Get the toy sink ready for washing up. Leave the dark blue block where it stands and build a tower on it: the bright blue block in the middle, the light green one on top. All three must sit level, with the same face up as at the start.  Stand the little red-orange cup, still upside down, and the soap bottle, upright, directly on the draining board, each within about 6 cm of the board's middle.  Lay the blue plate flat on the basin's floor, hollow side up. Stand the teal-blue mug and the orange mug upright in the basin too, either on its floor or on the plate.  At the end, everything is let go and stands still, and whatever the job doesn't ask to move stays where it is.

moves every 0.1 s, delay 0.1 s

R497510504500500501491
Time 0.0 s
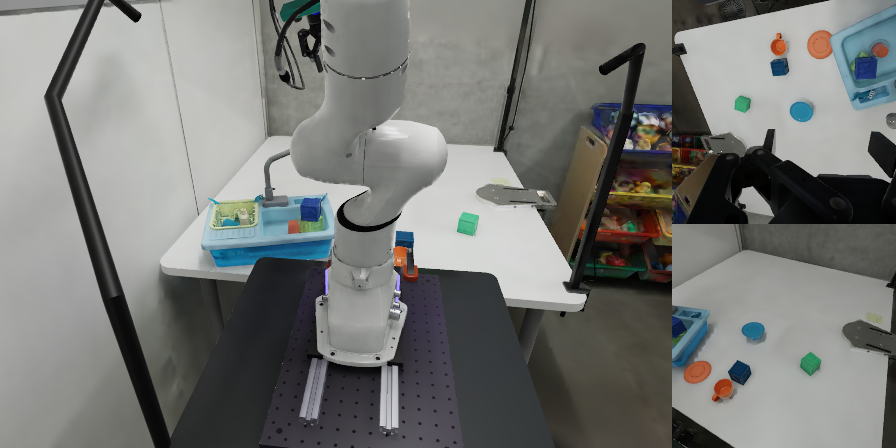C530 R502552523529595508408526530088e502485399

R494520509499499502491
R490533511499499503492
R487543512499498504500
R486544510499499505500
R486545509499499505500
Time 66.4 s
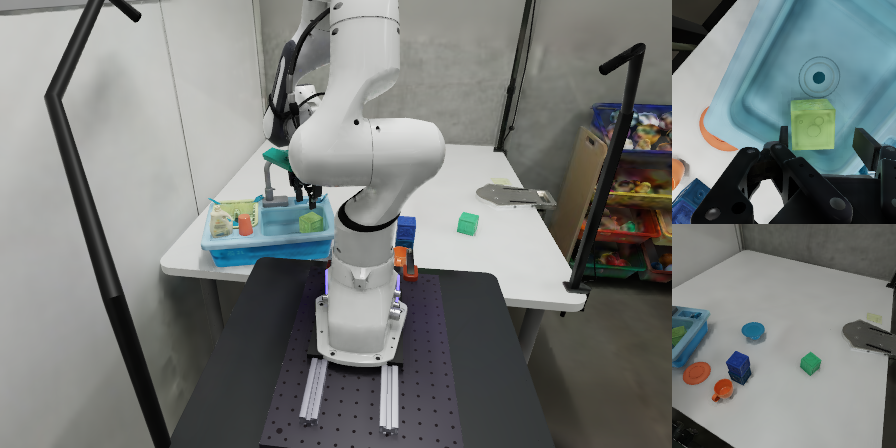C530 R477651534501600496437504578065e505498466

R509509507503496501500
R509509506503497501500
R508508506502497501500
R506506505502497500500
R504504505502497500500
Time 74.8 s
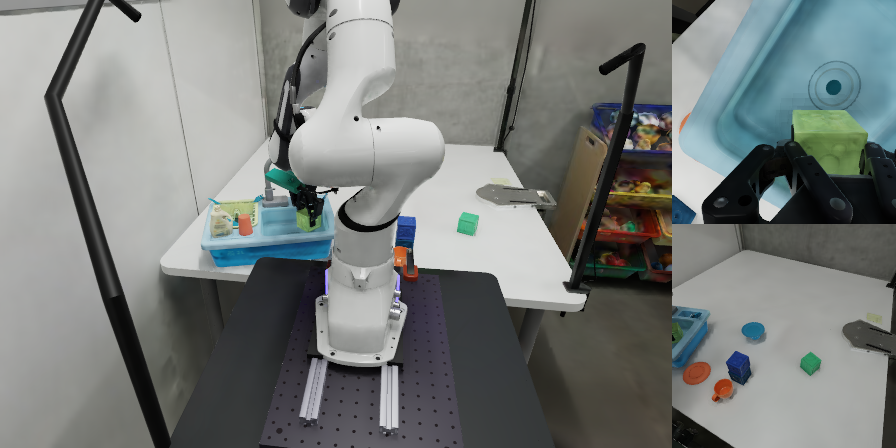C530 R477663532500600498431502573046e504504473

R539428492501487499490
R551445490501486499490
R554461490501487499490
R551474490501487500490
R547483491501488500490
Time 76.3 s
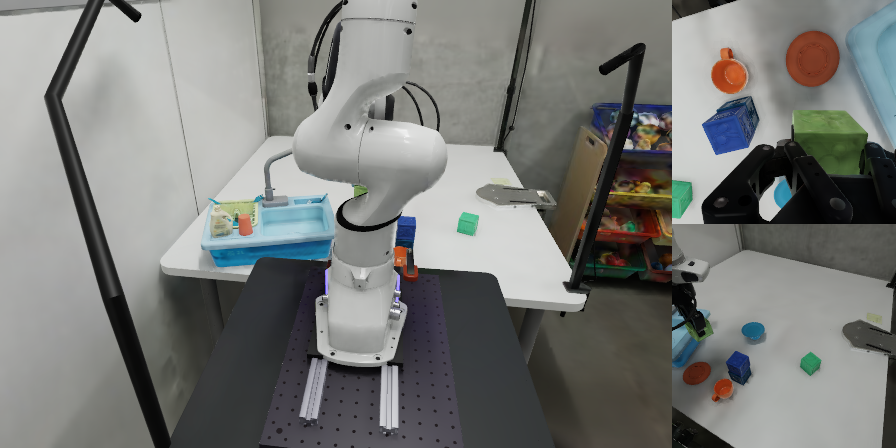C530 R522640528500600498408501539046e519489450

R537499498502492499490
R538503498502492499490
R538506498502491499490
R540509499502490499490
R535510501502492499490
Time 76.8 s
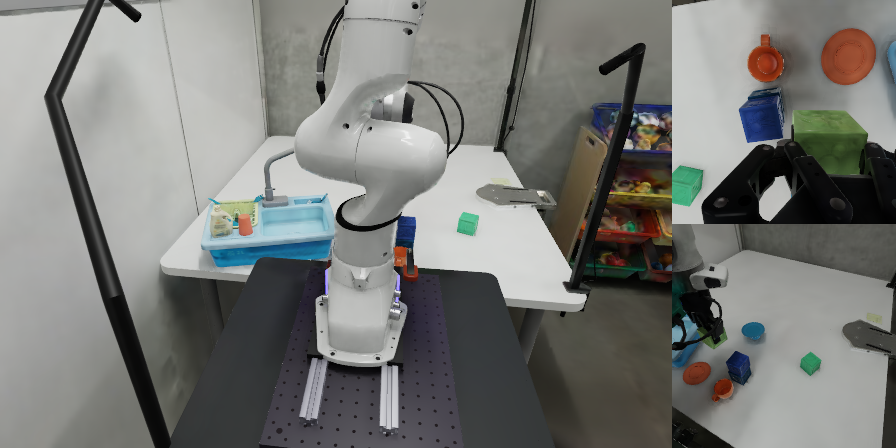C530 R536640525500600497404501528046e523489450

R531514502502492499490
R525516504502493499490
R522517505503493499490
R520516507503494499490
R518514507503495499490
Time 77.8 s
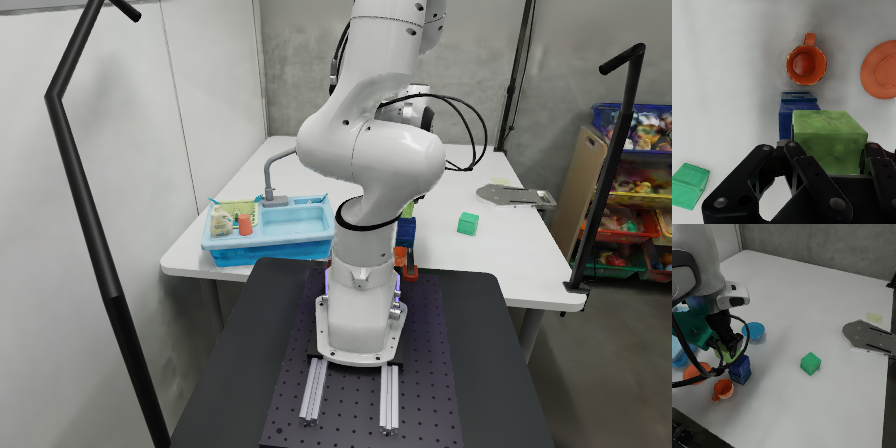C530 R549647521500600497401500516046e530492454

R513508509503498498490
R511506509502498498490
R508504510502498499490
R508503510502499499490
R507503510
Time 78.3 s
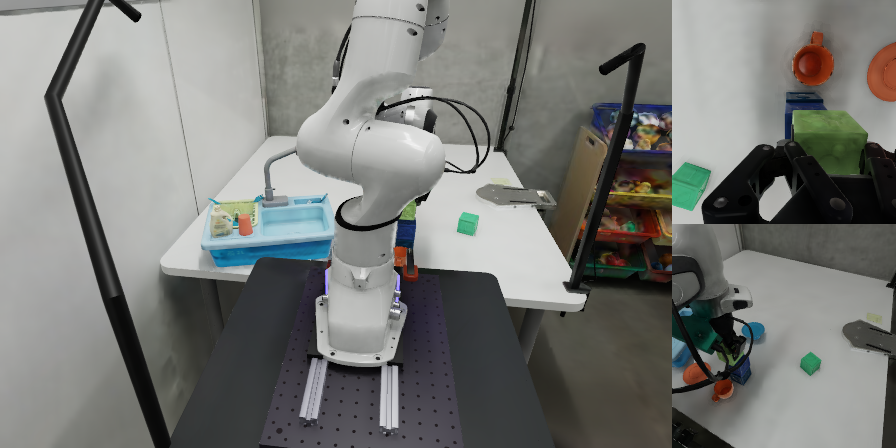C530 R550648521500600497401500514046e531493455

R507503509
R506503508
R504503505
R502502503
hold
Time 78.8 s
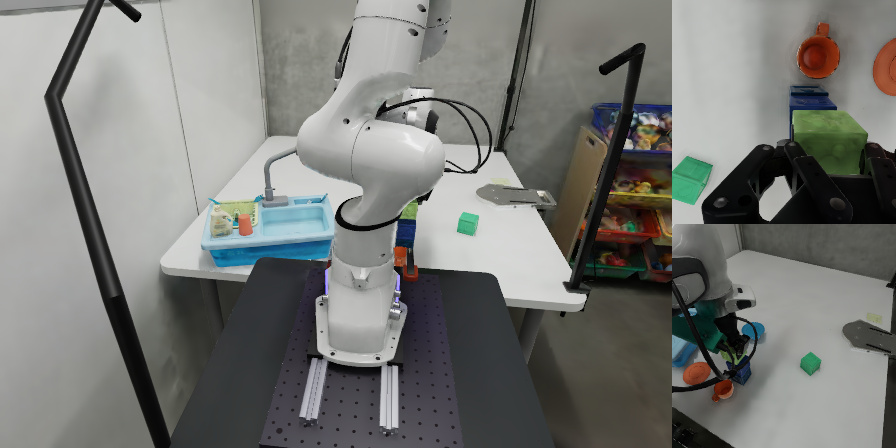C530 R552649523500600499401501513046e532494456

hold
hold
hold
hold
hold
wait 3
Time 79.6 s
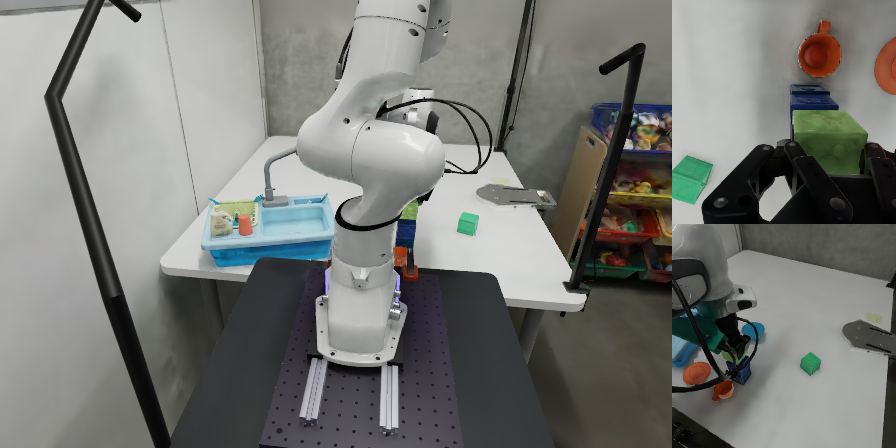C530 R552650523501600499401501514046e532494456

hold
R501502502
R502506504
R502509505
R501513505
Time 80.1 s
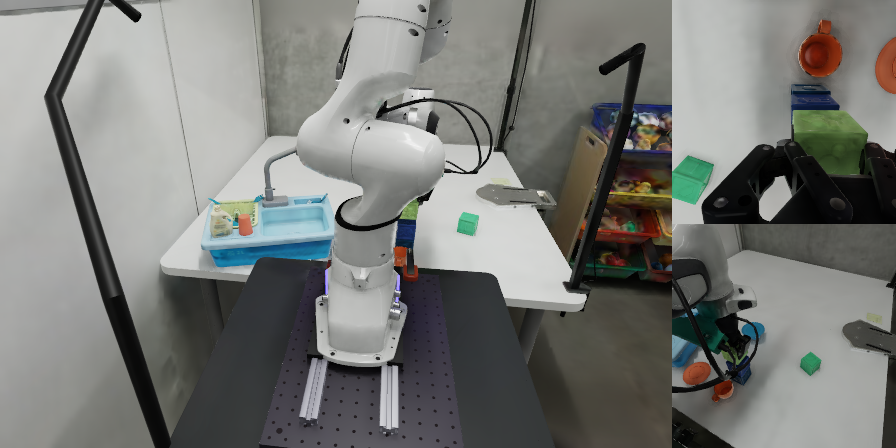C530 R553650523501600499401501514046e532495457

R500514504
R499514502
R499512501
R499510501
R499507502500499500535
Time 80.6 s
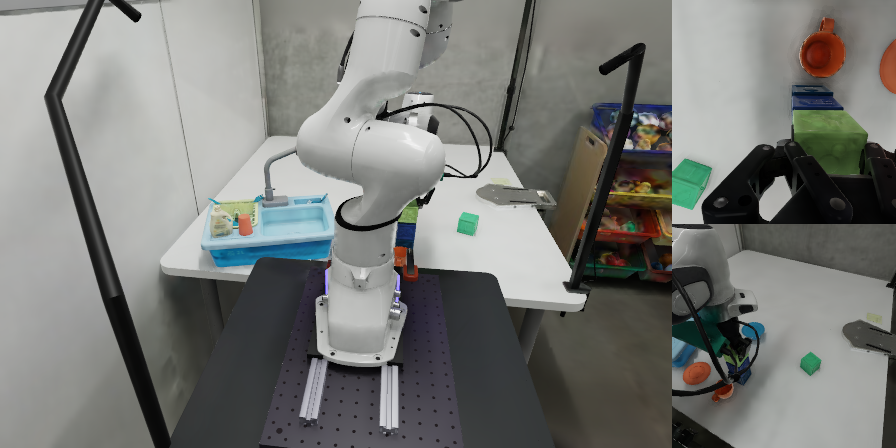C530 R553653523501600499401501514046e533496459

R499505502500499500535
R500504502500500500535
R500504502500500500527
R500504502500500500518
R500504502500500500508
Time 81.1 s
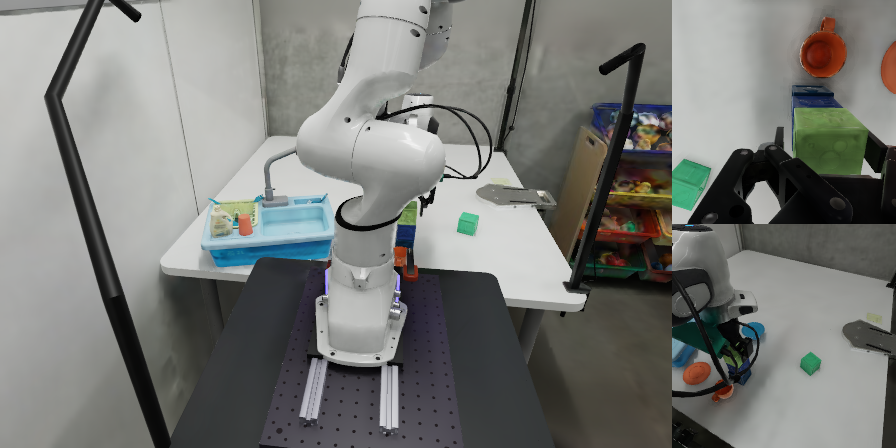C530 R553653524501600499401501514077e534497459

R499504501
R500502501
hold
hold
hold
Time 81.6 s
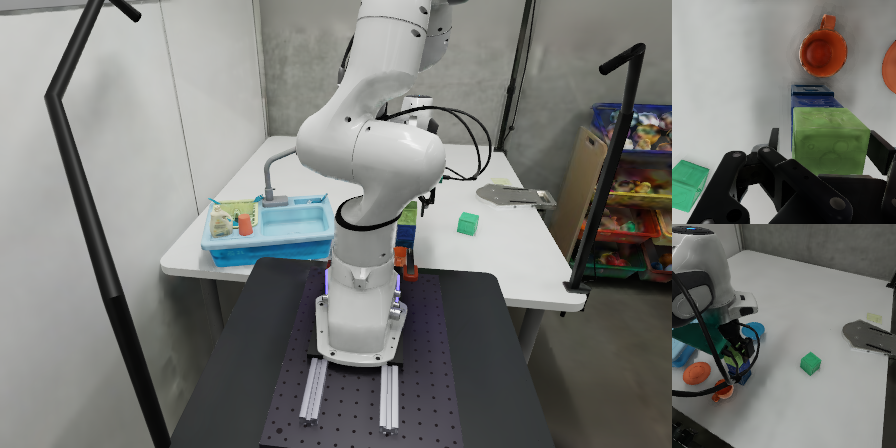C530 R553654524501600499401501514081e534497460

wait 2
R496487490
R493473481
R493451484501498506500
R493432489501497512500
R499433503501496514500
R504444516501495513500
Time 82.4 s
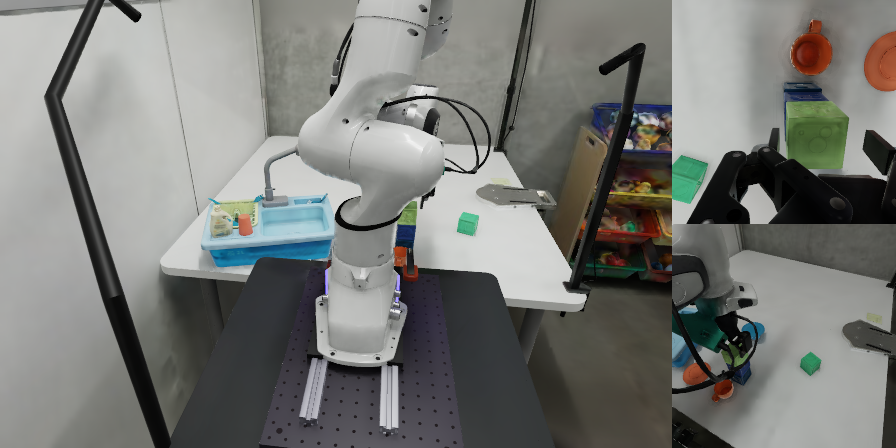C530 R551645524495600500401495514081e532493454

R504459526501495513500
R501480536501495514460
R501494542500495515460
R501505547500495516460
R500509537500496514465
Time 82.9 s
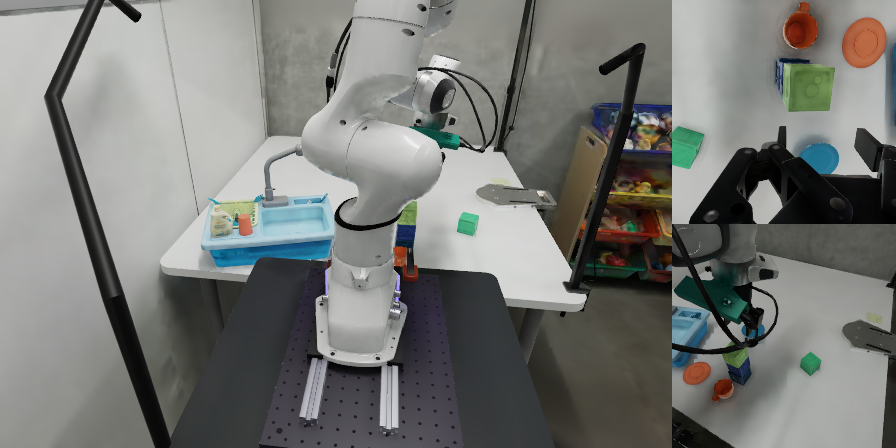C530 R555631534483599501402483510063e533491450

R500516538501496515475
R499520539501495516485
R499522544502495518495
R498517537502496516500
R498520537502496517500
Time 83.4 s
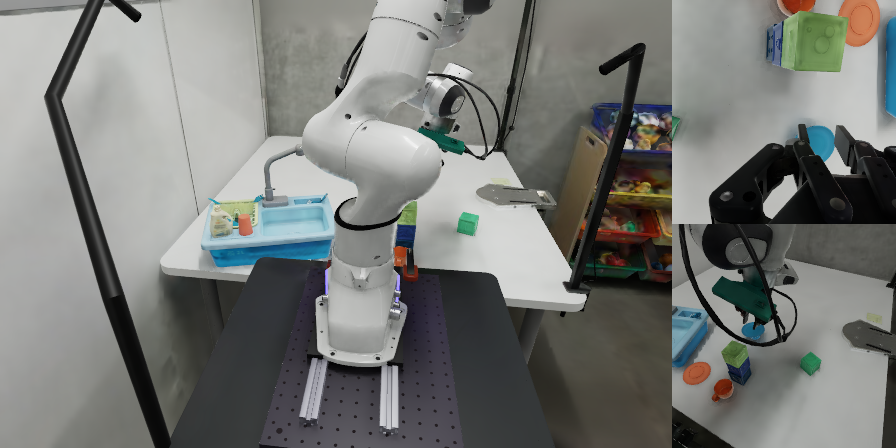C530 R557637547470595500405470507033e543501460

R497522538502495517500
R497525542502495519500
R497519536502496516500
R497523536503496517500
R497525537503496518500
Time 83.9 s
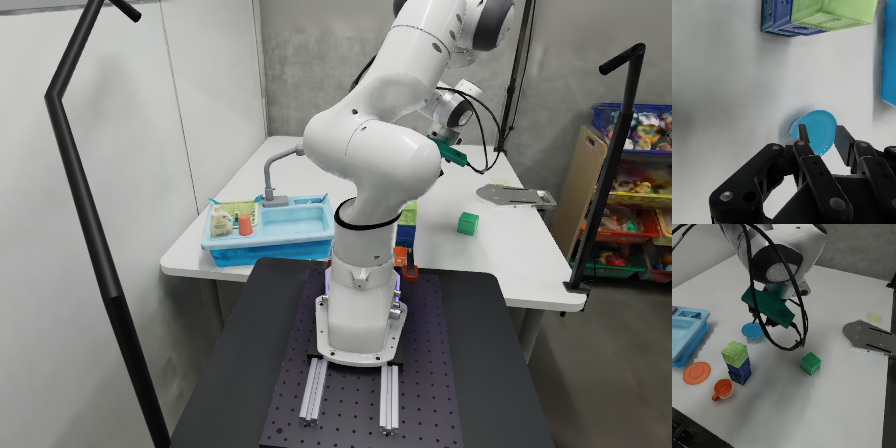C530 R558646557458591499409458505033e553514469

R497525538503496519500
R497521534503497517500
R497520529503497516500
R496517524504498515500
R496513521504498514500
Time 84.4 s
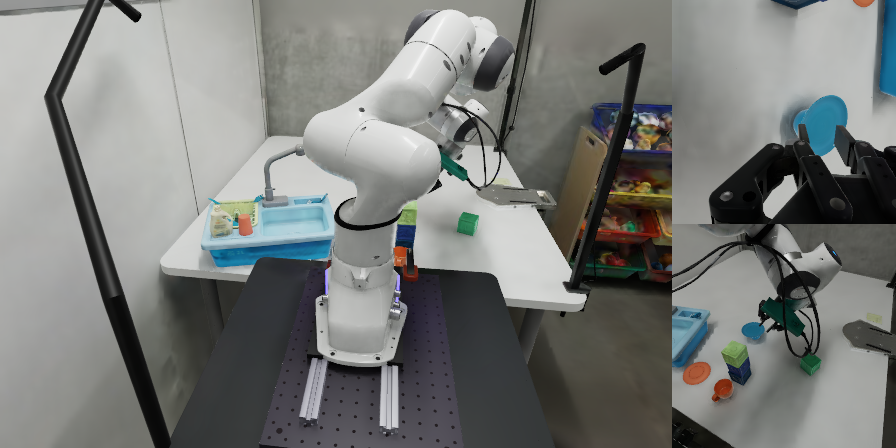C530 R559658566445583496417445502033e560533477

R495510518504498513500
R495506516504498511500
R495503514504498510500
R495501513504498510500
R495500512503498509500
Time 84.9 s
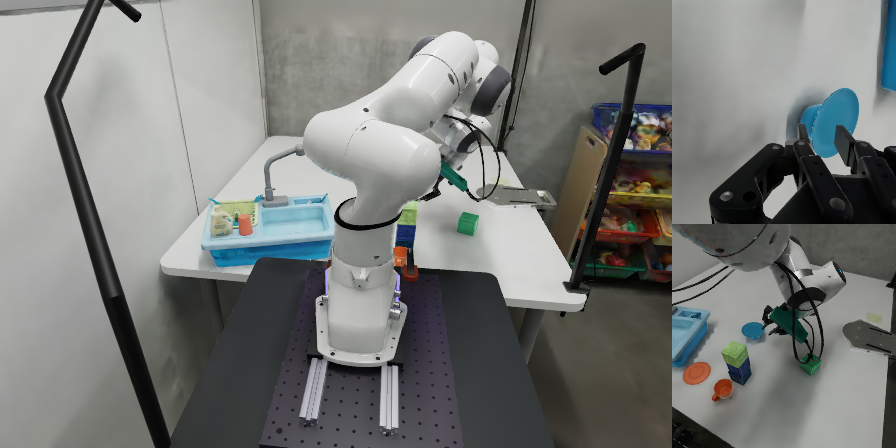C530 R559664569438579496421438501033e563545480

R495500512503498509500
R495500511504498509500
R494498510504498507500
R494496509504499506500
R494493508503499506500
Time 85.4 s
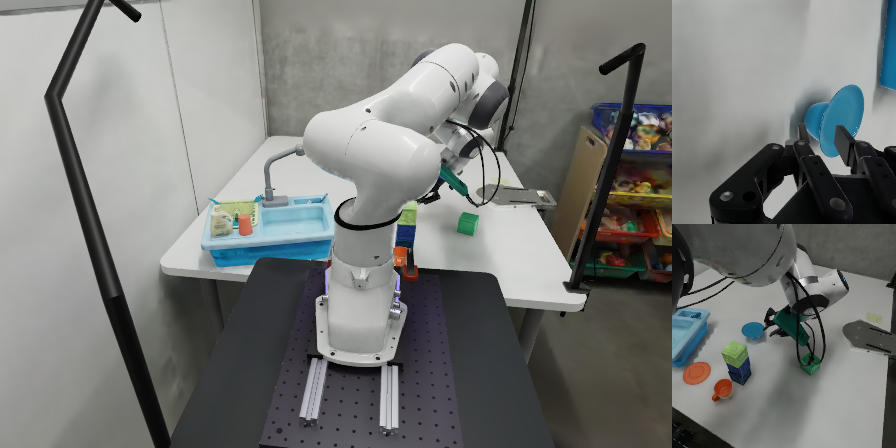C530 R560667570435576495424435501033e563552481

R494491507503499505500
R494490507503498505500
R493490506503498505500
R494492506503499504500
R497496504502500503500
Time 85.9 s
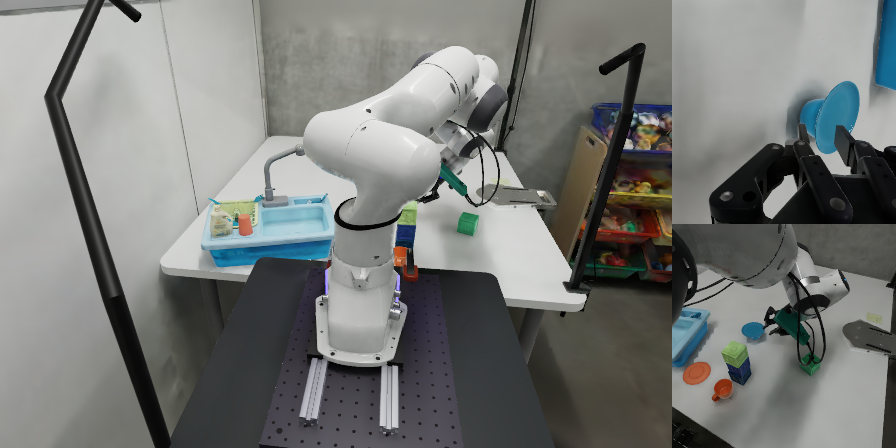C530 R559666572433574496426433499033e563553481

R499499501
hold
hold
hold
hold
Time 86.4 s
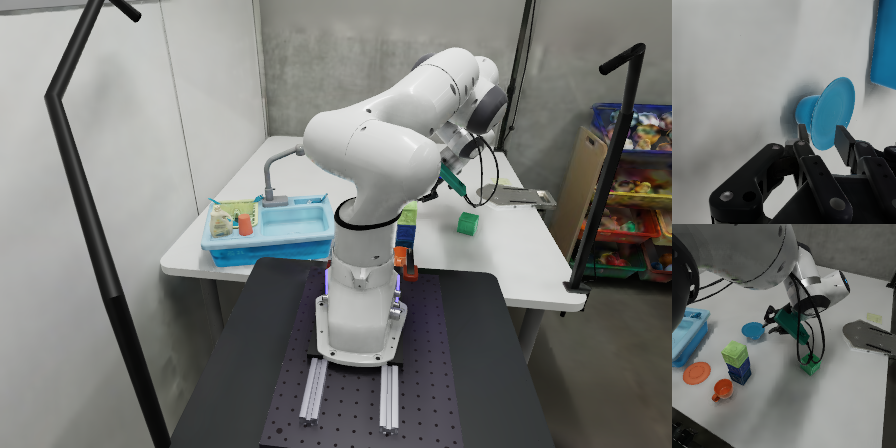C530 R558666572432573497427431498033e563554481

hold
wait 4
R492504502
R487509503
R487510503
R487514502
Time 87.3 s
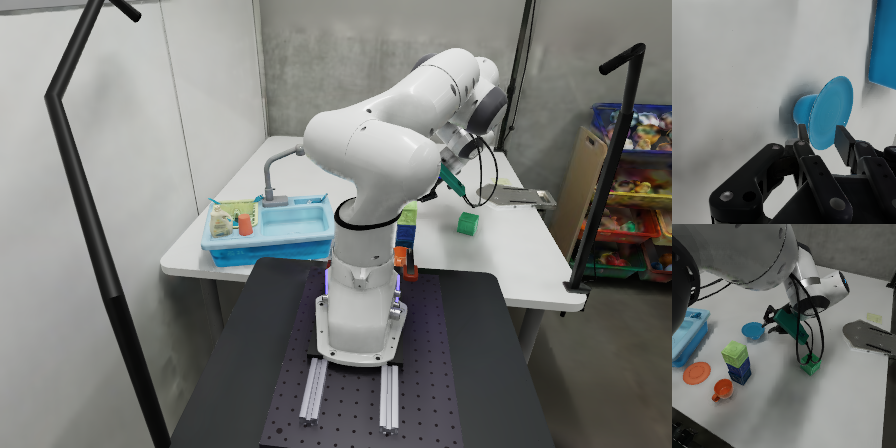C530 R556666573431572497428431498033e563555481

R488515503
R490515503
R491514503
R492513503
R492512503
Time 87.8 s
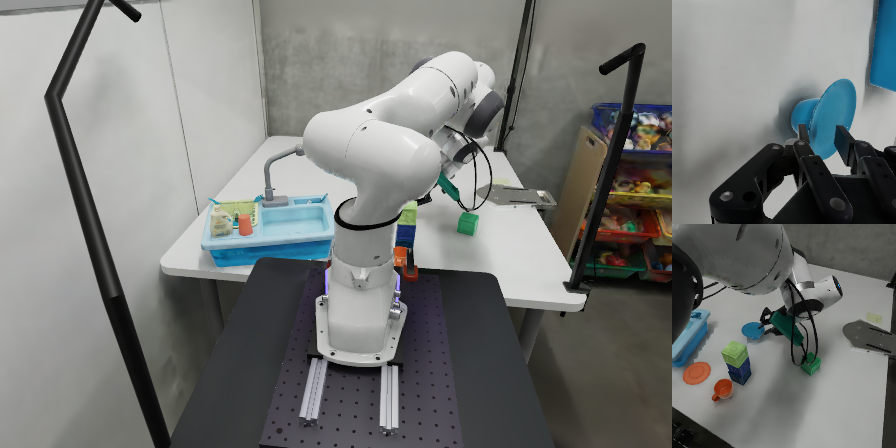C530 R553669573430571496429430498033e563556482

R493510503
R494509501
R495508499
R497507499
R498506499
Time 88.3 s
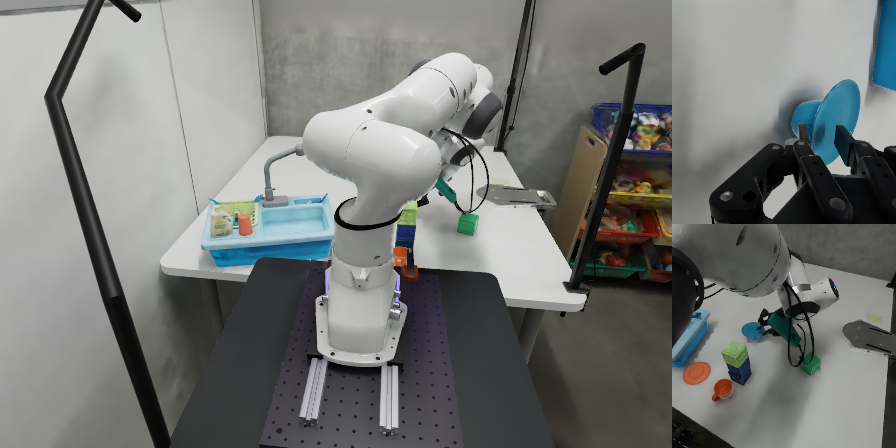C530 R551671573430571496429430498033e562557482

R499504500
R499503500
R499503500
R499503500
R499502499
hold
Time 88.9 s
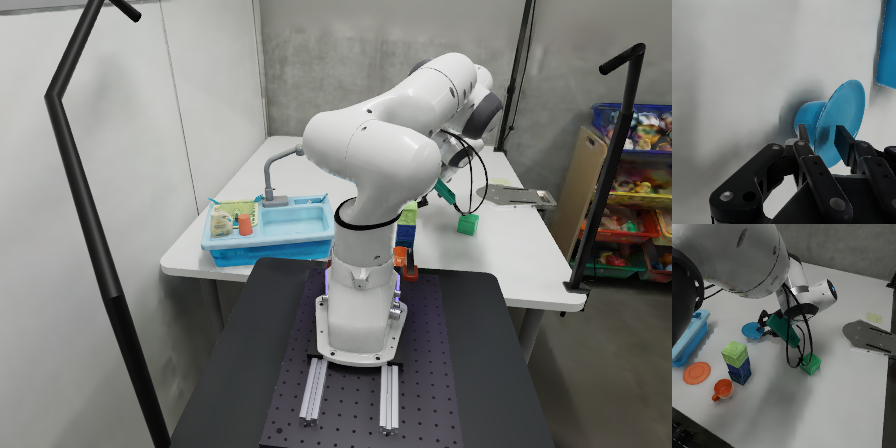C530 R550673573431572497428431499033e562557482

R500498499
R500497499
R500497499
hold
hold
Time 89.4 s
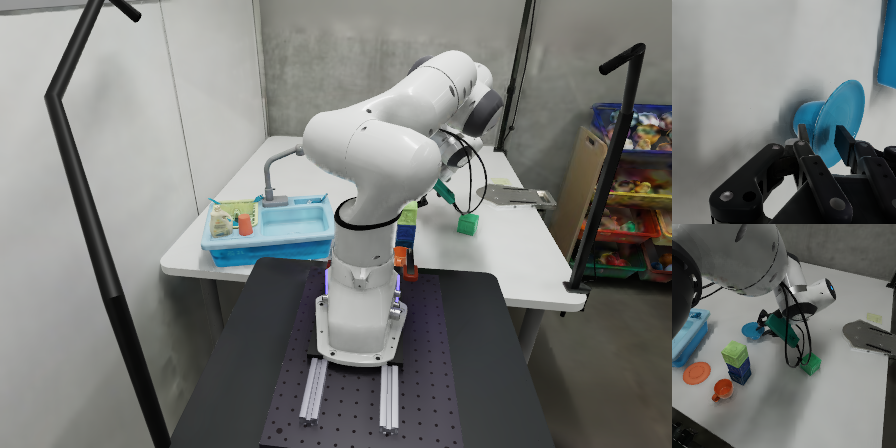C530 R550672573431573497427431498033e562556482

R501502499
R502502499
R502502500
hold
hold
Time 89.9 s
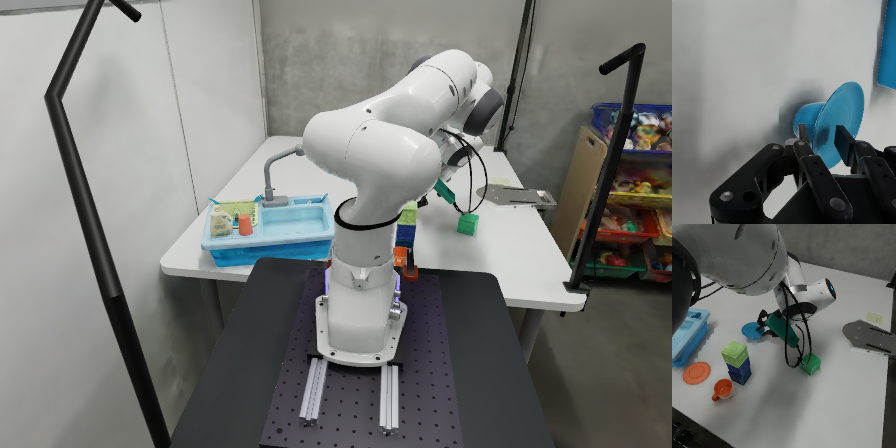C530 R550672572431573497427431499033e562555482

hold
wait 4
R501500501500500500468
R501500501500500500468
R500500501500500500470
R500500501500500500481
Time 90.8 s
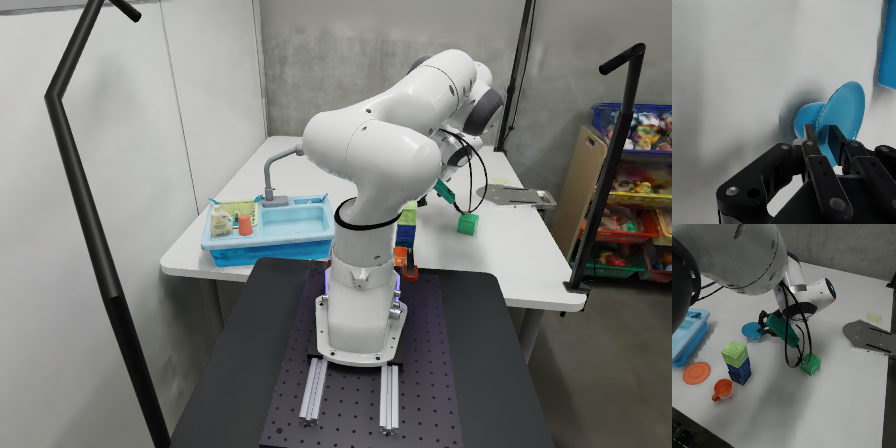C530 R550672572432573497427432499015e562555482

R500501500500499500490
R501503499500499500491
R501504498500499500492
R501504497500499500492
R501504498
R501504498
R501504498
R501504498
R496492490500500499492
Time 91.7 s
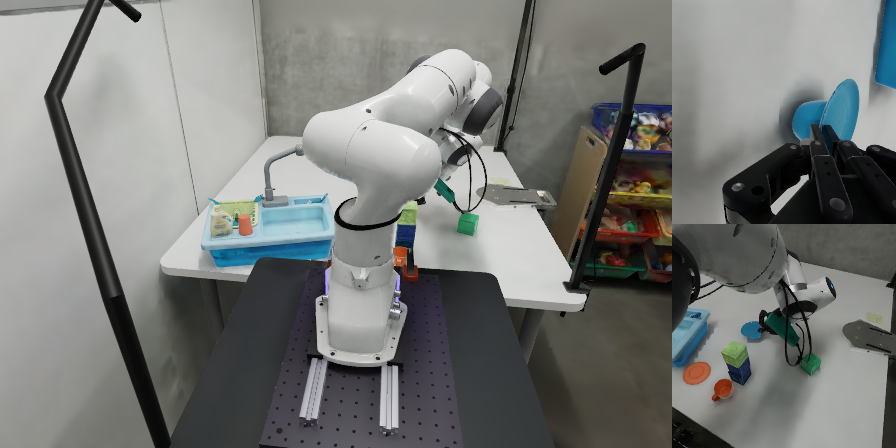C530 R550672573431573497428431498008e562554482

R490480482500501499492
R486457480500504496492
R483435480500506494493
R474420477499508492495
R476433478498507494500
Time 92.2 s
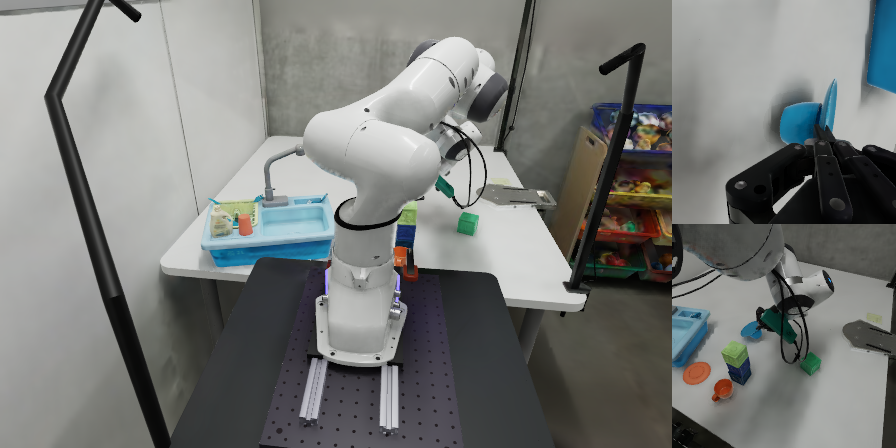C530 R548664572433574499426433498002e562545480

R468432472498508494500
R457437467498510493500
R447436463498511493498
R457450466497509494498
R459458465497509494498
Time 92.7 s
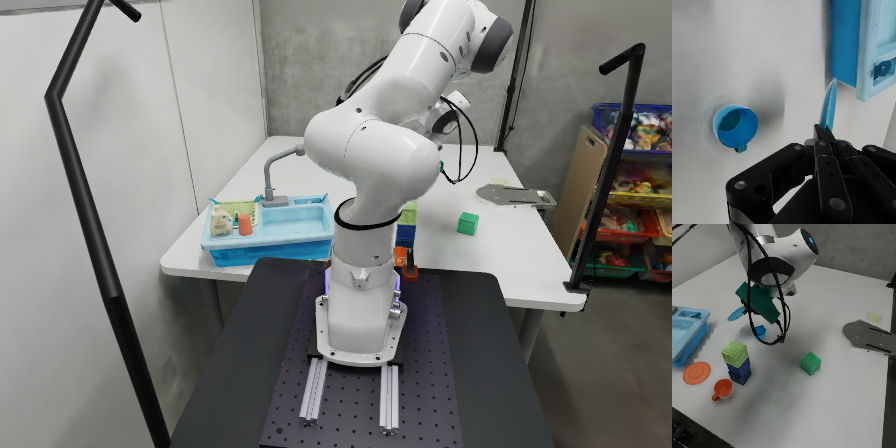C530 R537644568439579503421439503002e555521473

R462466466498509494498
R459469467498509494498
R467474472498508495498
R465475472498508494498
R462476472498509494498
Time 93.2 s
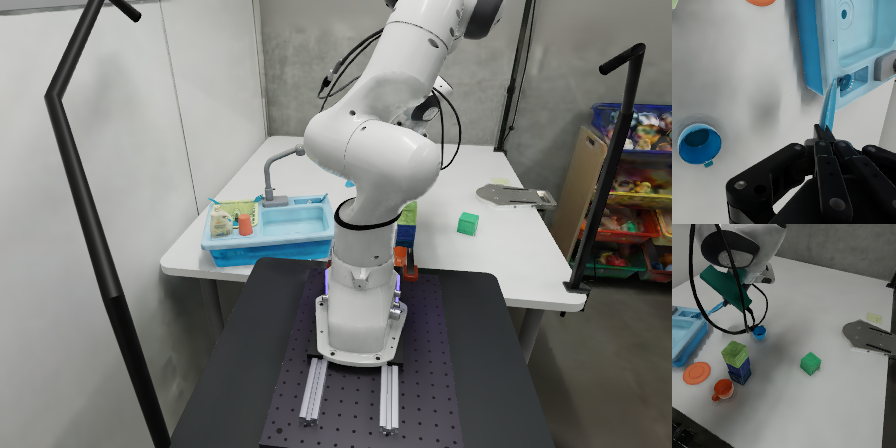C530 R524635561443582506418443508002e546507466

R457477470498509493498
R465480473498508494498
R464482472498508493498
R463484471498509493498
R459485469497509493498
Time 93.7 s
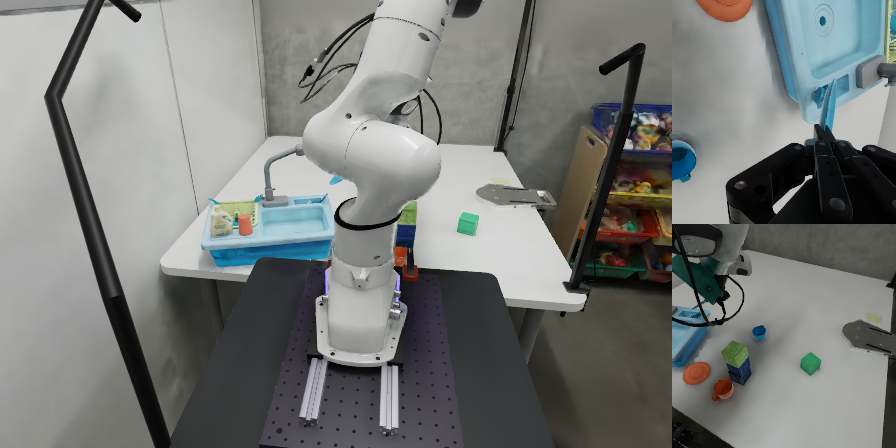C530 R510630556447585508416447513002e538499461

R468487472498508494498
R467489472498508494498
R466491472498509493498
R461493471498509493498
R469493474498508493498
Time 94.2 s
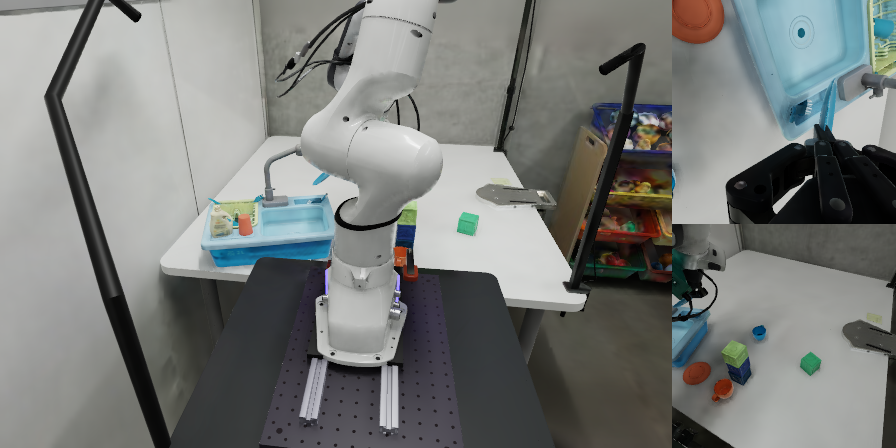C530 R496629551452587510415451519002e529494457

R468495472498508493498
R469497471498509493498
R465500469498510493498
R472499472499508494498
R472503472499508494498
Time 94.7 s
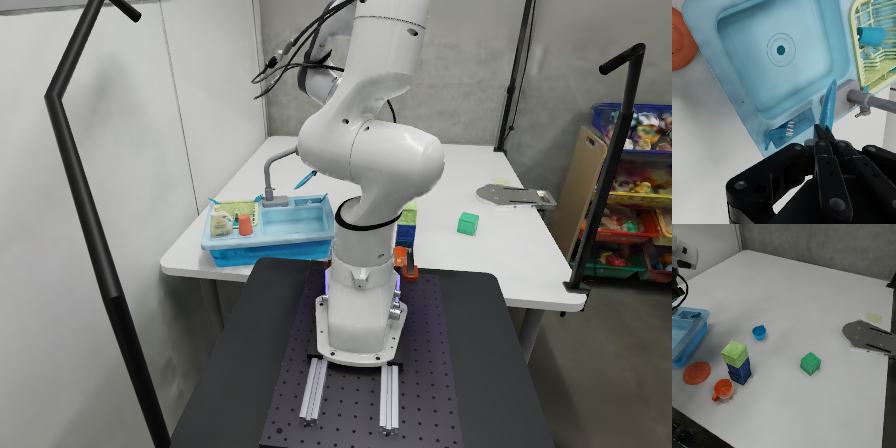C530 R483629546457590510414455523002e522492456

R472506472499509493498
R470509472498510493498
R474508474498508494498
R481511476499507494498
R490514480499507495498
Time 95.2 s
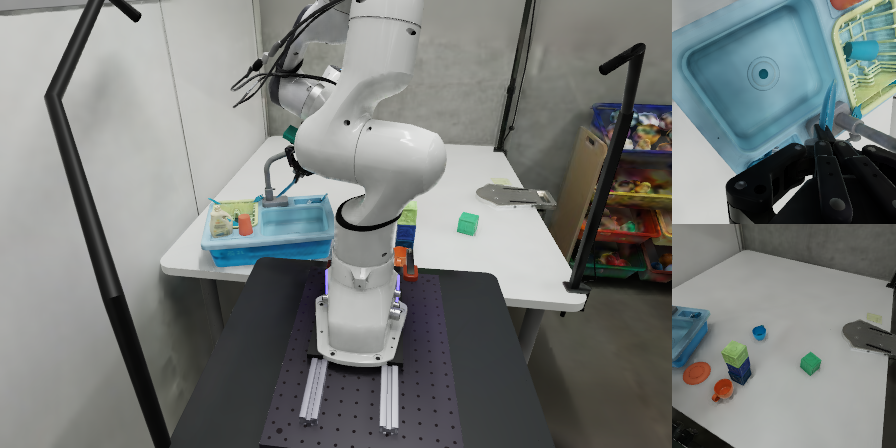C530 R468633539462592511413461530002e516492456

R496517483499507495498
R498517485499506496498
R499516487499505497498
R500512488499505497498
R500510489499505497498
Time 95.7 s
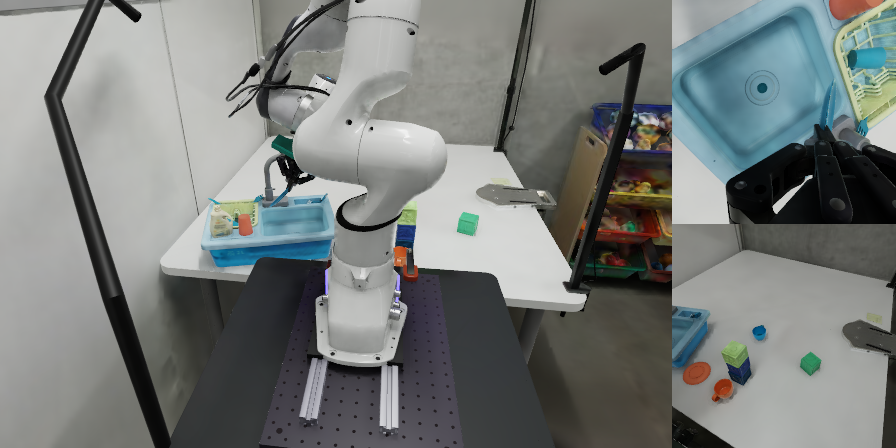C530 R464638535466593511413464533002e514493459

R500508489499505497498
R499507489500504497498
R499507489500504497498
R501505490500504498498
R503503490500504498498
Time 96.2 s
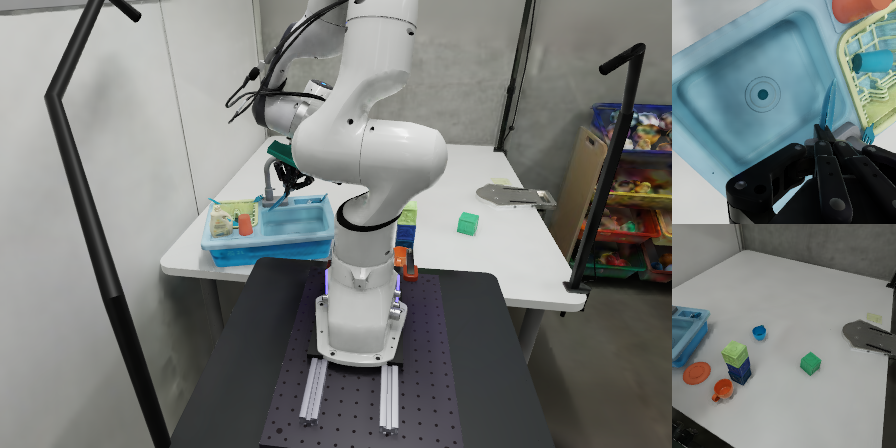C530 R462642534467594511413466534002e513495462

R505500492500504498498
R505499492500504498498
R505498492500503498498
R504498492500503498498
R504498493
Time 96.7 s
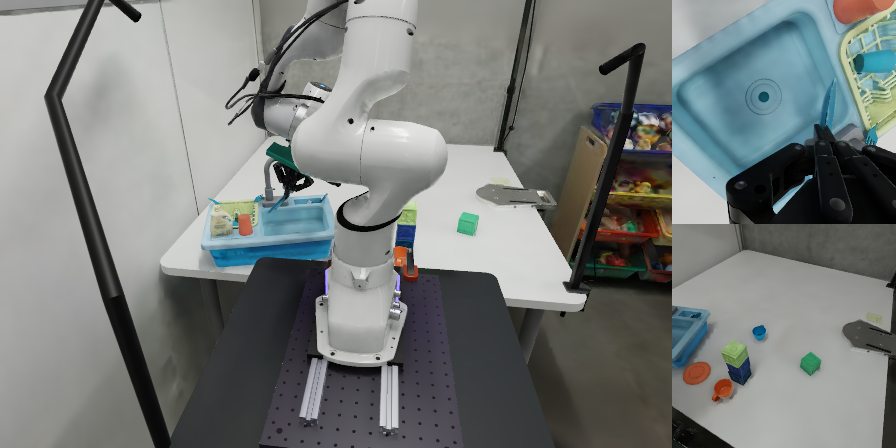C530 R462643533468594511413466536002e512495462

R504497494
R503496496
R503495498
R501496499
R500497499
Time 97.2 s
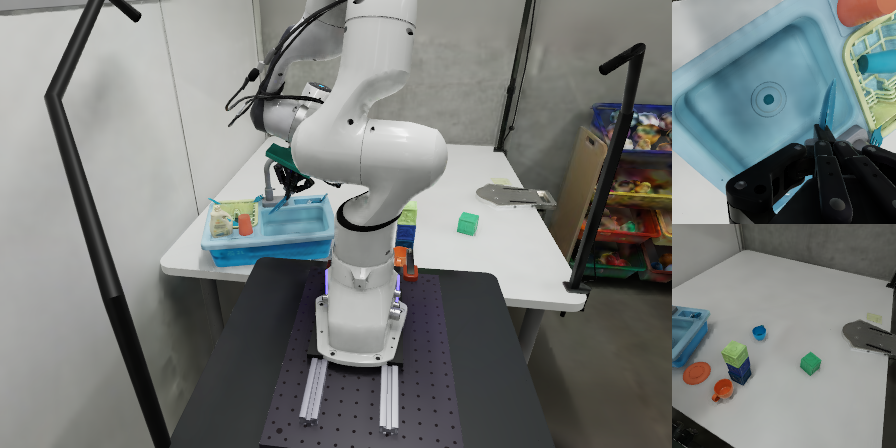C530 R463642532470594512413467538002e512495461

hold
hold
hold
hold
hold
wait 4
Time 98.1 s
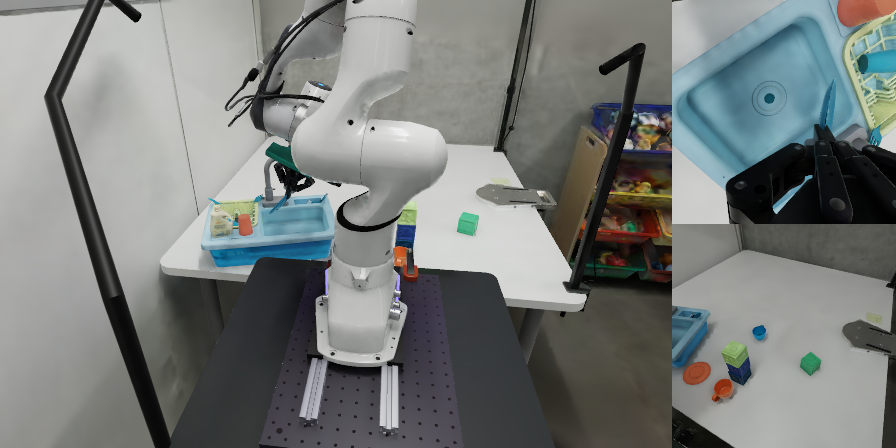C530 R463642532470595513413468537002e511494460

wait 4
R498512504
R497523507
R497533507
R497541509
R498545508
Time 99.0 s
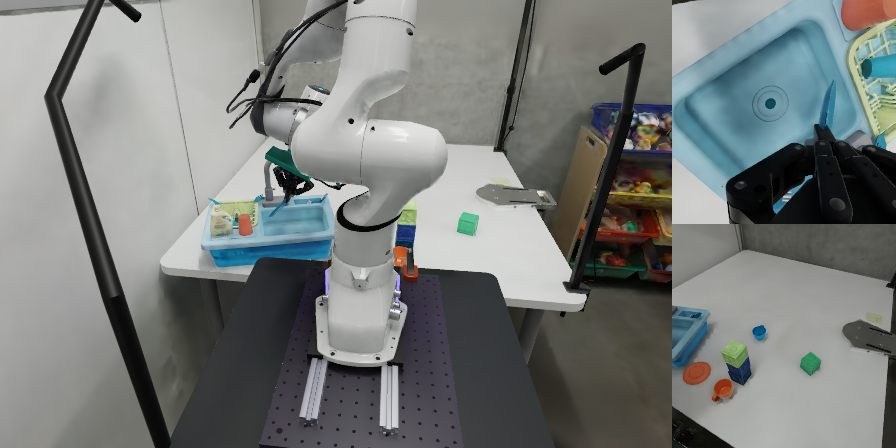C530 R463646531470595511413468537002e512496464

R499547508
R505545506
R511544503
R515541502
R516539501
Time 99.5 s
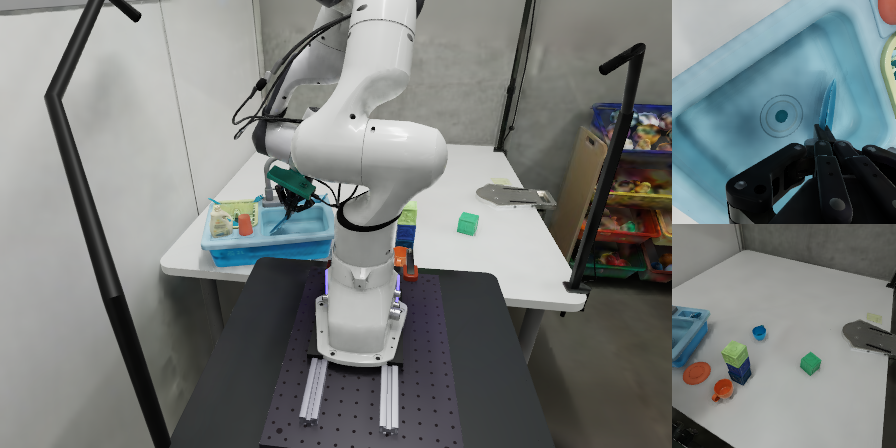C530 R463659530469595511414468539002e515506475

R514536501
R512538498
R509537498
R506534497500500500495
R504530498500499500517
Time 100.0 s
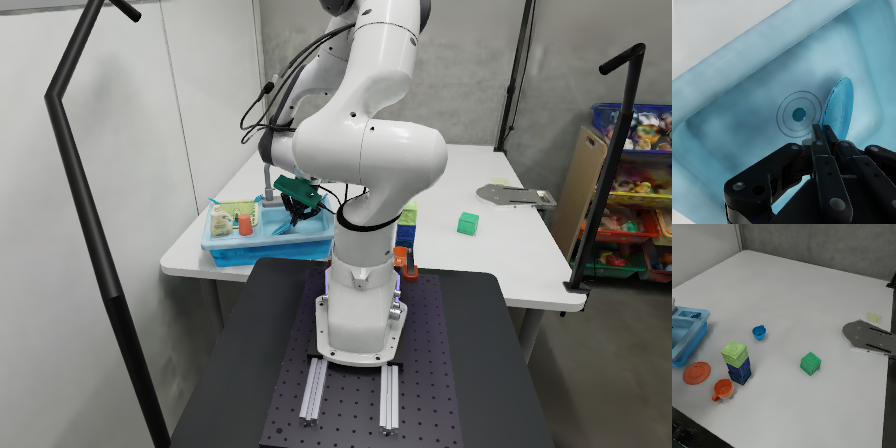C530 R467665531470594513413467538006e519511480

R502526498500499500516
R501524498500499500515
R502519501501499500505
R504512504
R504508504
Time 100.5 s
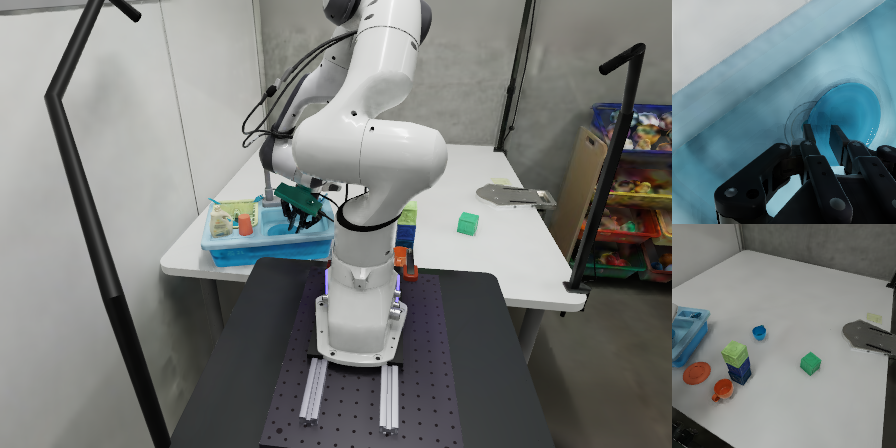C530 R467670529469594511414467539023e520515483

R503503503
R502500501
hold
R501498499
R500498499
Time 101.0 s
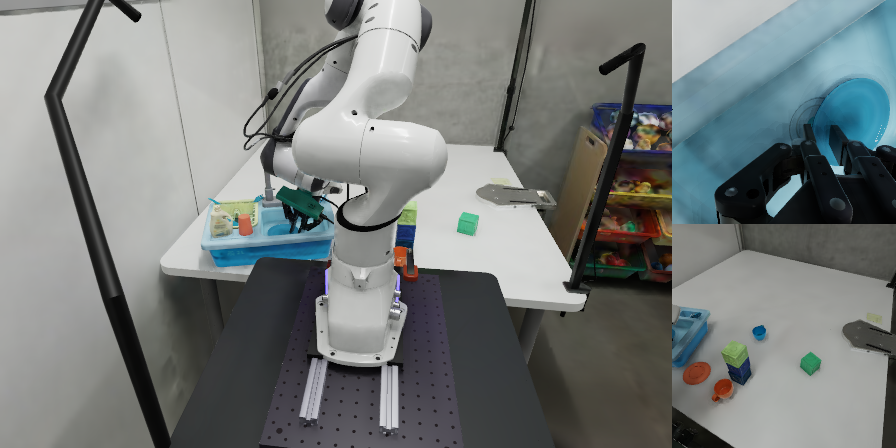C530 R468672530469594512413467538022e521517484

R507485489
R513472479
R517450482499499498500
R520432487498498495500
R531427502497497493500
R540428513496497492500
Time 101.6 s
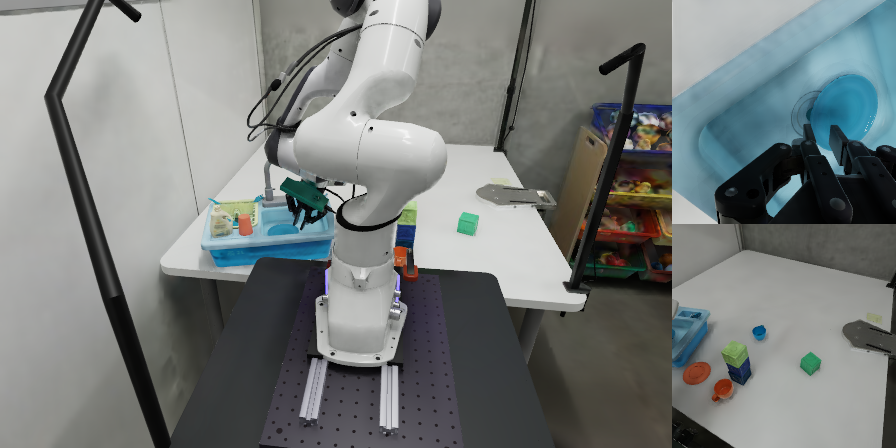C530 R472663530469594512413467536022e523510478

R546444518496499491540
R546461520496500492540
R539476521496500494540
R525487516496501496540
R524493517496501497540
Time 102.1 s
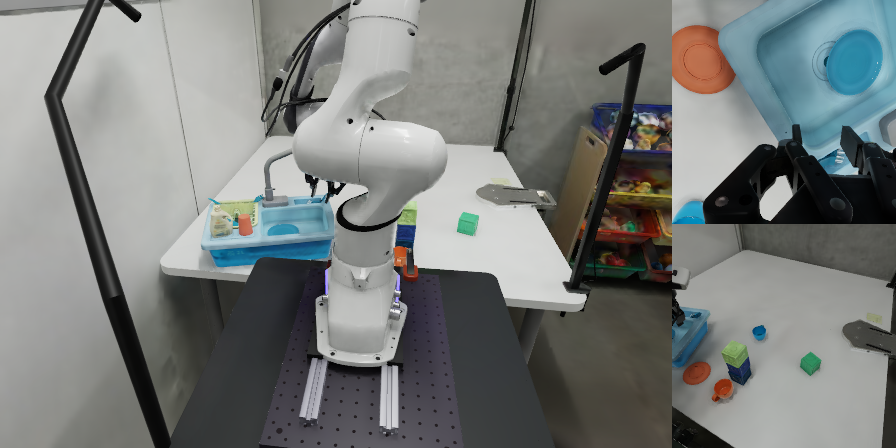C530 R489646539478597510409476533048e518496463

R525496519496501497530
R529497524496500496521
R523499520496501497511
R524503521496501498500
R525507522495501498500
